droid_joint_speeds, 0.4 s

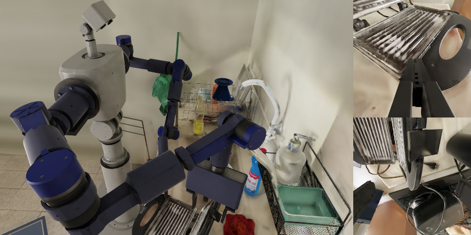R joints 11 45 -1 -83 91 109 -30, 480 -476 275, -8 -18 -98, 92 -39 0, 82. L joints -1 111 46 -82 30 22 -142, 323 -269 58, 17 -85 -49, -98 -20 0, 0. Camera 428 -862 857, -8 82 -56, 99 10 0

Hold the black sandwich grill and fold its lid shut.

[-0.07, -0.03, -0.05, -0.04, -0.04, -0.10, 0.01, 0.43, 0.00, 0.00, 0.00, 0.00, 0.01, 0.00, 0.00, 1.00]
